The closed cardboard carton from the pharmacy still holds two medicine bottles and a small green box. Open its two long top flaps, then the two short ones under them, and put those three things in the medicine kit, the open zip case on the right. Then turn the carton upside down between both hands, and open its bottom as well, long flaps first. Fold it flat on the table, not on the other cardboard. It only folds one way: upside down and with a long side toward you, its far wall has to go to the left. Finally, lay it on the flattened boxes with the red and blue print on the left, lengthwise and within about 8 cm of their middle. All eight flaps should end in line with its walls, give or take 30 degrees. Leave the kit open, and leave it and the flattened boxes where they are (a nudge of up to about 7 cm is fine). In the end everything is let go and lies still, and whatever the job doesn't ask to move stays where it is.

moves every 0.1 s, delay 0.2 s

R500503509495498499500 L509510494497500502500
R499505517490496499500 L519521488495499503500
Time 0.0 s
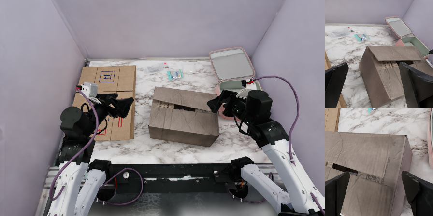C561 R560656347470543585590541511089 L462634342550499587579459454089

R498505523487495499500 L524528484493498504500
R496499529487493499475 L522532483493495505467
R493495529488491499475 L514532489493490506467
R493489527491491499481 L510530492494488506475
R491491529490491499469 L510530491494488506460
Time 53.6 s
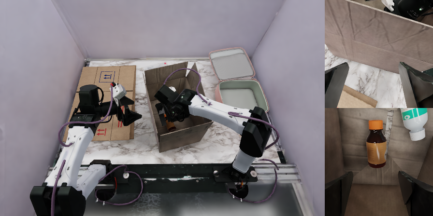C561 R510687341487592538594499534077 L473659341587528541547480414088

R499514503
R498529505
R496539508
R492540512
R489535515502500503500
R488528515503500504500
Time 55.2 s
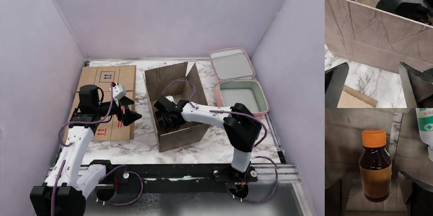C561 R509709343489592537594498533077 L473659341587528541547480414088

R497504507501499502460
R497504506501499502460
R497504506501499502460
R497503506501499502460
R497503506
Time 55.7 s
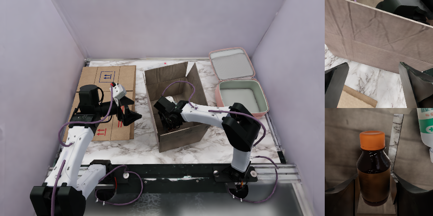C561 R509710343489592538594498533045 L473659341587528541547480414088

R497503506
R497503506
R497503506
R497503506
R497503505
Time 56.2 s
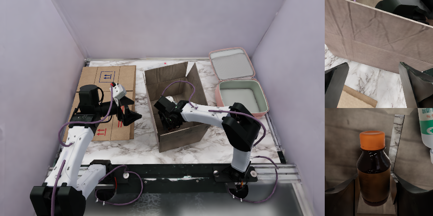C561 R509710343488592537594499534045 L473659341587528541547480414088

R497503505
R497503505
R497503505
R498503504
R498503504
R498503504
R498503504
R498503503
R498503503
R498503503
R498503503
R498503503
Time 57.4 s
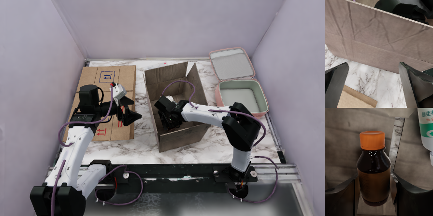C561 R509710344487592538594499535045 L473659341587528541547480414088

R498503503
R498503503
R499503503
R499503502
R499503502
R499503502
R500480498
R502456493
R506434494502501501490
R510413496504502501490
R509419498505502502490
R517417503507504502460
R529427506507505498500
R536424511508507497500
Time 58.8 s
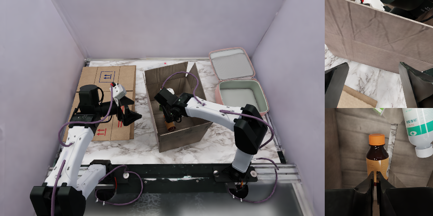C561 R507693346484589542594501534002 L473659341587528541547480414088

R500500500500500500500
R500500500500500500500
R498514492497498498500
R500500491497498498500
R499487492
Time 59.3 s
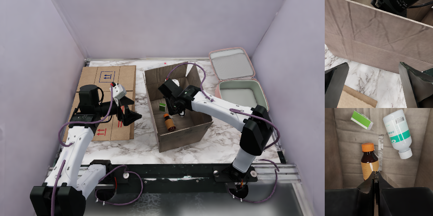C561 R511687352487587547596499528000 L473659341587528541547480414088

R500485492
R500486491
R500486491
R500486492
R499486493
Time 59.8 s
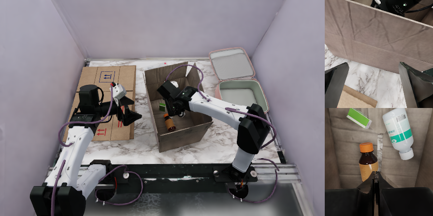C561 R511689352488588546596498528000 L473659341587528541547480414088

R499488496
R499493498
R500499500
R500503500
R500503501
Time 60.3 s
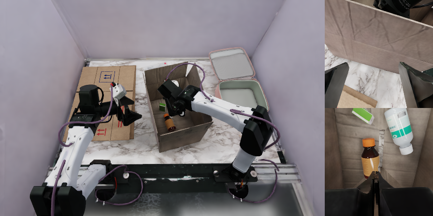C561 R511685350486588546595500530000 L473659341587528541547480414088

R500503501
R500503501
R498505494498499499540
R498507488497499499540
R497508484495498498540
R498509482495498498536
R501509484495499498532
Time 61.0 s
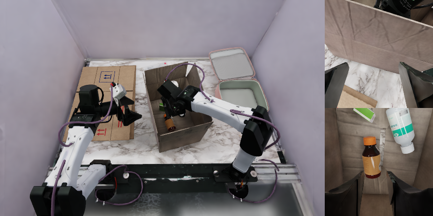C561 R510685348485588545595500531040 L473659341587528541547480414088

R501509486495500498519
R502509486495501498500
R503510486495501498500
R502510486495501498500
R503510489496502498500
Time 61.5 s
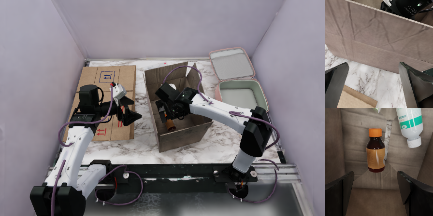C561 R509685344485590541594500535073 L473659341587528541547480414088

R504509491496502498500
R504509493497503498500
R505509495497503498500
R504509495498503498500
R504508495498502498500
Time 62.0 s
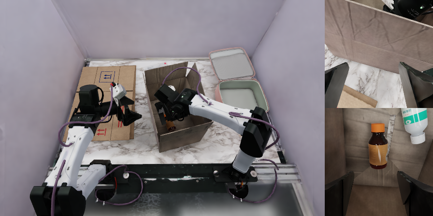C561 R509686342485591540593500535073 L473659341587528541547480414088

R504508496498502498500
R505508497498501498500
R504507498
R503505499
R501502500
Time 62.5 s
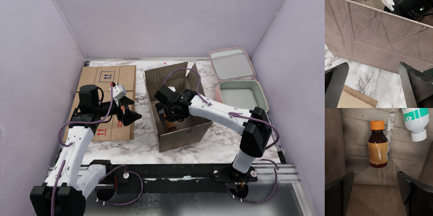C561 R509687341486591539594500534073 L473659341587528541547480414088

hold
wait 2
R499515504
R498530507
R497540510
R494541513
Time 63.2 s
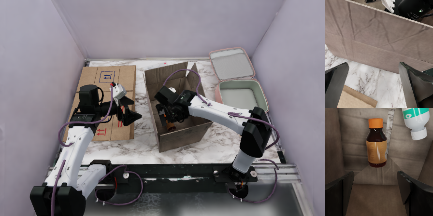C561 R510689340487592538594499534073 L473659341587528541547480414088

R491534515502500503500
R489525516504499504500
R489519516504499504500
R491516514504499504500
R493513513503499503500
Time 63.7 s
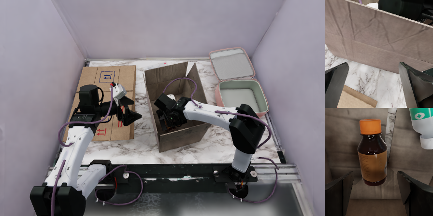C561 R510703341490593536594497533073 L473659341587528541547480414088

R495511511503498502500
R495509510502498502500
R495509509502498502500
R496510509
R496511509
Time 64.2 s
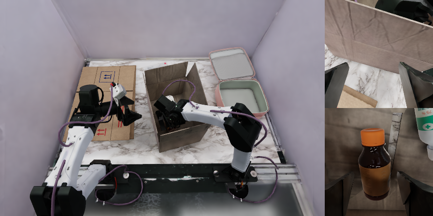C561 R509708343489592537595499532073 L473659341587528541547480414088

R497508508501498501460
R497505507501498501460
R497502506502498501460
R497501506502498501460
R497501506502498501460
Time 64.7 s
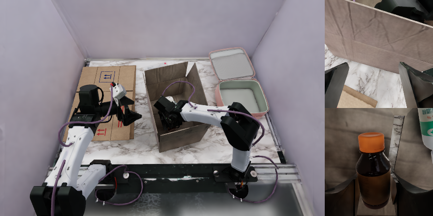C561 R509711343488592537595499532045 L473659341587528541547480414088

R498501507502499501460
R498501506
R498501505
R498501505
R499501504
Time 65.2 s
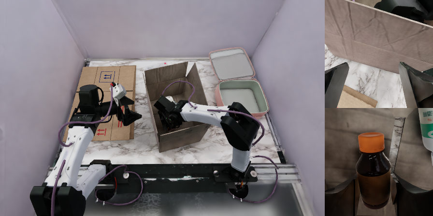C561 R509711344488592537594499534045 L473659341587528541547480414088

R499501504
R499501504
R499501503
R499501503
R499501502
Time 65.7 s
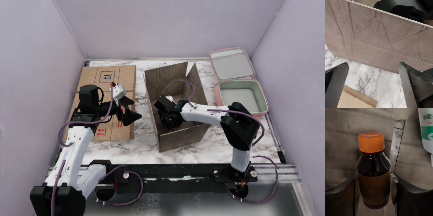C561 R508711344487592537594499534045 L473659341587528541547480414088

R499501502
R499501502
R499501502
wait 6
R501477497
R503454492
R507432493503500500490
R511411494505501500490
R510418495505501501490
R518415501509502500490
R527420504510502498490
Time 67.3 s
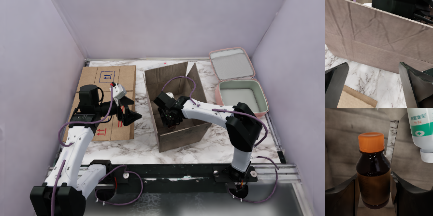C561 R508701346487591540594498533045 L473659341587528541547480414088

R534416508512503496490
R529428505511501497490
R530421508513502498490
R533420506513501498490
R529433502510501498490
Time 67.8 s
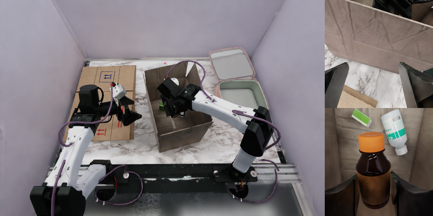C561 R512679351488585551595495530045 L473659341587528541547480414088

R532425504512501499490
R536419503513502500490
R531431500510501499490
R534424501512502501490
R542423499512502501490
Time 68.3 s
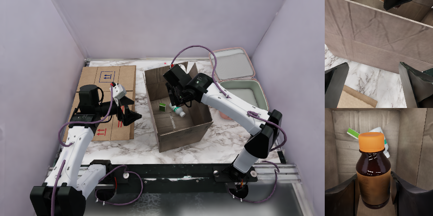C561 R518661358490578561596492527045 L473659341587528541547480414088

R537436495509501500490
R543429497510502501490
R548439493508502501490
R553446493507502501490
R557454492506502501490
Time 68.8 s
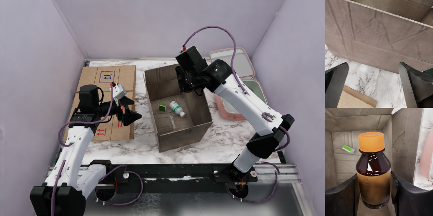C561 R526643364491571570597491522045 L473659341587528541547480414088

R543463486504500501490
R539474484502497501490
R539484484501496501490
R545492486500497501490
R537491486501497502490
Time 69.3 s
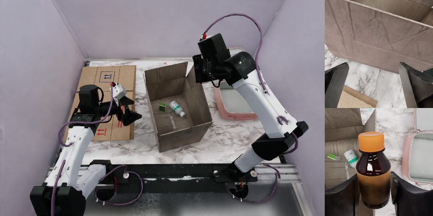C561 R543635368497567574598489514045 L473659341587528541547480414088

R530494488501496503490
R526498489501495503490
R530505490500495503490
R525500490501496503490
R522500491501495503490
